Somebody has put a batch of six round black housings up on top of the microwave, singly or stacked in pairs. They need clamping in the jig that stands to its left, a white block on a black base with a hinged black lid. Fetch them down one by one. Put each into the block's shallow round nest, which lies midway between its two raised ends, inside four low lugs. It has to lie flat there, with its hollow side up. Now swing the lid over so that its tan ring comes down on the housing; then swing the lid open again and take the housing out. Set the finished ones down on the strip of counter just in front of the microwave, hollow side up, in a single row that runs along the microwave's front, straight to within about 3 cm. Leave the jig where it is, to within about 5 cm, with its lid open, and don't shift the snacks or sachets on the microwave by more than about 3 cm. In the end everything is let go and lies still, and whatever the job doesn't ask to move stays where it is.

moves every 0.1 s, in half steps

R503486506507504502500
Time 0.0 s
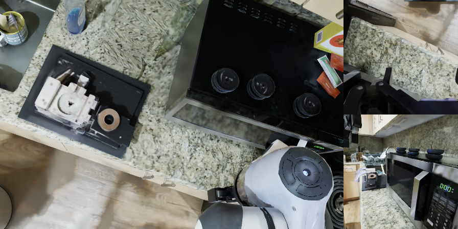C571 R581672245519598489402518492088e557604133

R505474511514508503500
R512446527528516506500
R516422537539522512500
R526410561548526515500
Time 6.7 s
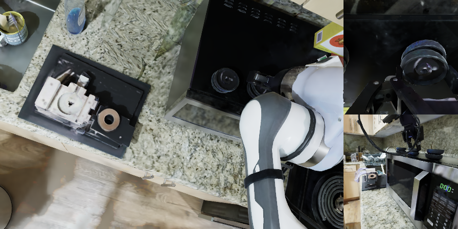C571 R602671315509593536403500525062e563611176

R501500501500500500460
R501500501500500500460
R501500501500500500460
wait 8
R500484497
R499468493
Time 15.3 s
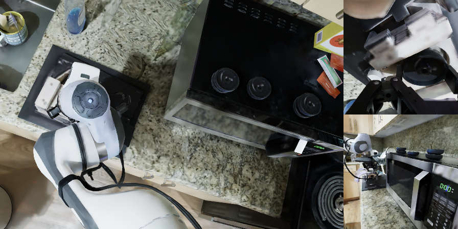C571 R480730311481595525419500441065e540627196

R500500500501500499514
R500500500501500499507
hold
hold
hold
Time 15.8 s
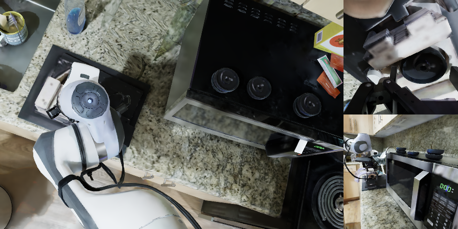C571 R480730311481595524419500441075e540627196

hold
R504500502
R504500502
R504500502
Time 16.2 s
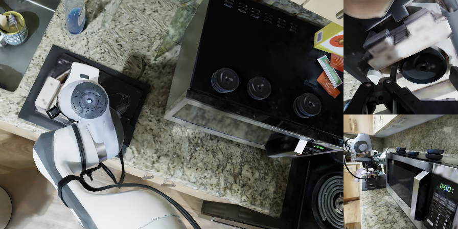C571 R480730311482595525419500441075e539627196

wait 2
R500482500
R500466500
R501444499
R503428497
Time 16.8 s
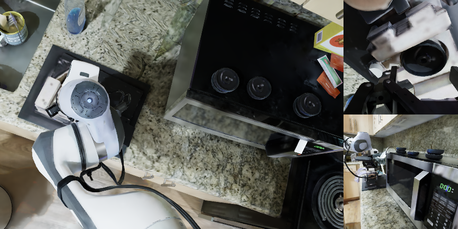C571 R479726312481595526419501441075e539626194

R515426469505494485500
R525430445512488472500
R537448417521484458500
R548462394525482451500
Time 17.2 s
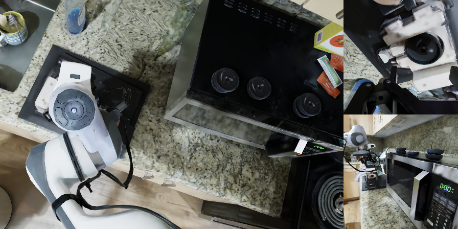C571 R482717309493594534426517436075e539620187

R556480385529480447500
R565492385532480447500
R575508393534478448500
R579518400532478450500
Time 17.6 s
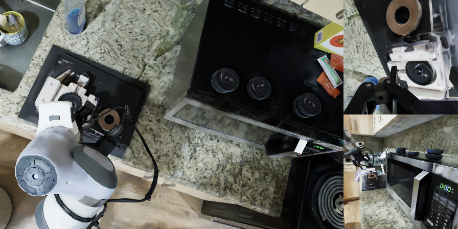C571 R490716295515585550444549433075e540612174

R580526407532478453500
R578528414532478453500
R576532432534478451500
R576534449534478448500
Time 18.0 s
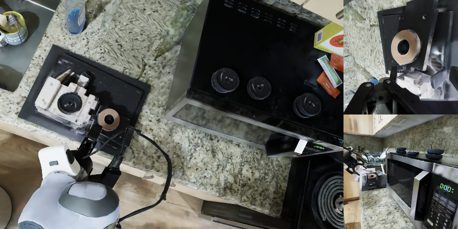C571 R501722285528569566470572437075e541609168

R567536480532482455500
R558540503529484461500
R541536522520490475500
R528536532513496485500
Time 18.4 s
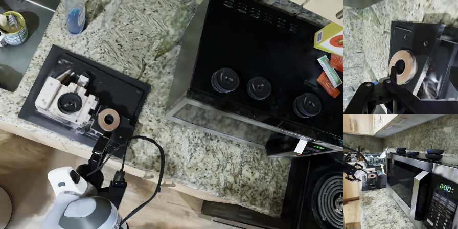C571 R509729283533555577491583445075e540610169

R516528534509500492500
R509520536507502496500
R502510531507502499500
R501504524506502500500
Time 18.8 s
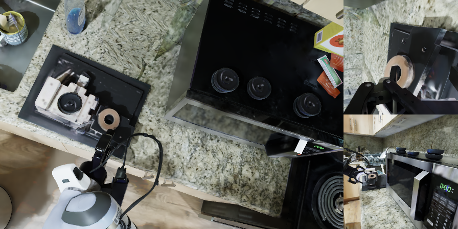C571 R511732286534553577493583445075e538612173

R498500518506502500500
R498498516506502500500
R500496514506502500500
R500496514506502500500
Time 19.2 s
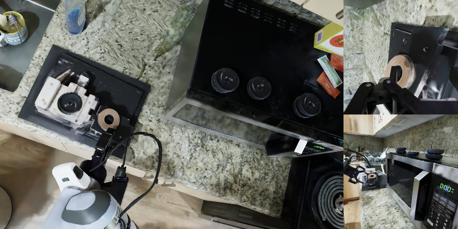C571 R511732287534553578493584446075e538612173

R500498511
R498500507
hold
hold
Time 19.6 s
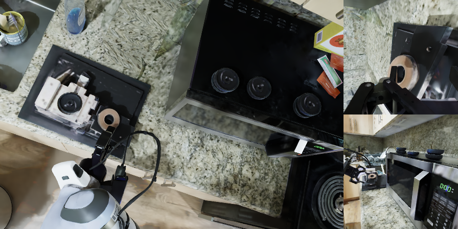C571 R511732288535551578493585448075e537613174

hold
hold
hold
hold
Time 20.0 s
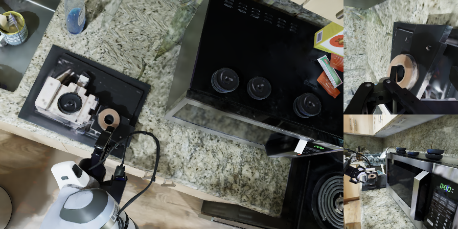C571 R511732288535551578492585448075e537613174

hold
hold
hold
hold
R503506503500500500482
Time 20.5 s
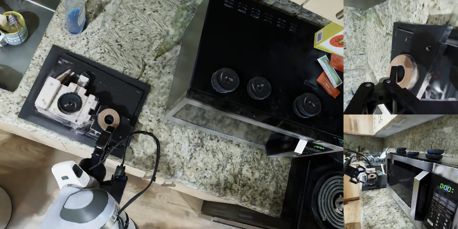C571 R511732288535551578492585448073e537613174

R506514506500500500482
R510514516500500500486
R511514523
R512510530
